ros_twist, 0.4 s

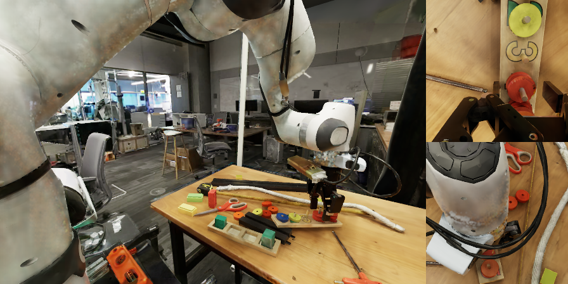R 662 -109 42, -4 6 -100, 57 82 2, 54. Camera 62 -303 398, 63 75 -21, 76 -65 -3

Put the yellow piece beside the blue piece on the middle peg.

twist: {linear: {x: -0.033, y: 0.021, z: 0.017}, angular: {x: 0.01, y: 0.03, z: 0.00}}
gripper: {position: 0.060}
